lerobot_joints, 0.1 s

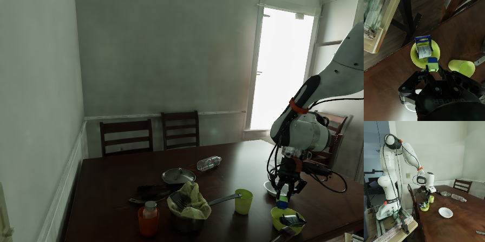R joints -33 3 -8 -154 22 151 2, 304 -244 105, 4 16 -99, 88 47 11, 32. Camera 195 587 575, 59 -77 -23, -79 -62 4
{"j1.pos": -32.5, "j2.pos": 2.9, "j3.pos": -8.1, "j4.pos": -153.6, "j5.pos": 22.1, "j6.pos": 150.8, "j7.pos": 1.9, "grip.pos": 38}

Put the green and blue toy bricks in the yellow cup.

{"j1.pos": -29.6, "j2.pos": -2.9, "j3.pos": -5.9, "j4.pos": -150.8, "j5.pos": 13.6, "j6.pos": 144.2, "j7.pos": 14.2, "grip.pos": 0}
